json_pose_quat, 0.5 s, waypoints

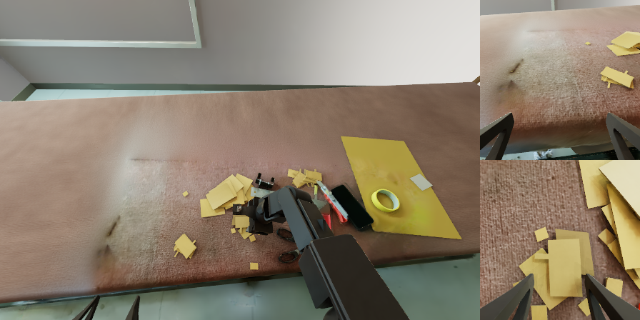R 583 -59 27, -3 44 -90, 100 -3 -5, 55. L 376 291 76, 94 -1 -35, -2 -100 -3, 99. Camera 426 -17 658, 55 -2 -84, -1 -100 1
{"right": {"position": [0.583, -0.059, 0.027], "rotation": [0.175, -0.702, -0.675, -0.146], "gripper": 0.055}, "left": {"position": [0.376, 0.291, 0.076], "rotation": [0.008, -0.822, 0.016, -0.569], "gripper": 0.099}}

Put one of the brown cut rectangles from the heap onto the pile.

{"right": {"position": [0.589, -0.066, 0.017], "rotation": [0.166, -0.713, -0.667, -0.143], "gripper": 0.056}}
